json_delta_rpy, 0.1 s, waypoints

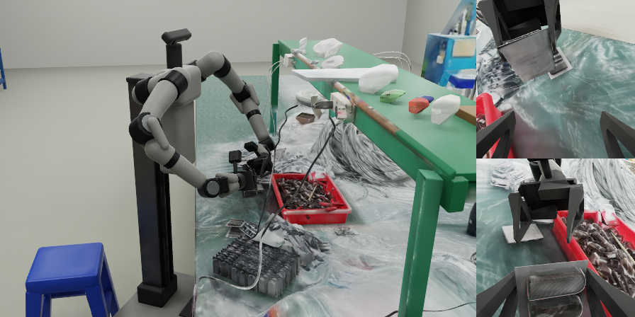R 323 -90 137, 4 97 -25, 96 3 27, 57. L 312 4 104, -2 -96 -27, -91 13 -40, 75. Camera 900 -1702 840, -34 88 -34, 93 36 0

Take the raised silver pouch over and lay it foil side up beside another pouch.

{"right": {"position": {"x": -10.5, "y": 17.0, "z": 19.8}, "rotation": {"roll": 17.8, "pitch": -2.5, "yaw": -2.6}, "grip": 0.57}, "left": {"position": {"x": 6.7, "y": -26.7, "z": 15.1}, "rotation": {"roll": -15.0, "pitch": 5.9, "yaw": 5.6}, "grip": 0.85}}
